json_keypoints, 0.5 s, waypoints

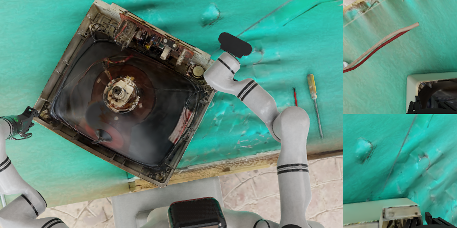R 429 -212 106, 5 -22 -98, -62 -77 14, 19. L 387 396 154, 17 -15 -97, 78 -59 23, 28. Camera 253 97 1449, 7 -9 -99, -15 -99 8
{"right": {"points": [423.6, -185.9, 222.8, 441.7, -196.6, 103.0, 417.2, -227.0, 108.5]}, "left": {"points": [366.3, 414.3, 271.3, 405.3, 382.2, 159.9, 368.1, 410.3, 149.1]}}

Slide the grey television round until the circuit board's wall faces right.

{"right": {"points": [422.4, -187.2, 223.1, 439.7, -199.3, 103.6, 416.9, -227.6, 108.8]}, "left": {"points": [360.6, 416.5, 271.0, 398.6, 384.3, 159.1, 360.5, 412.2, 148.6]}}
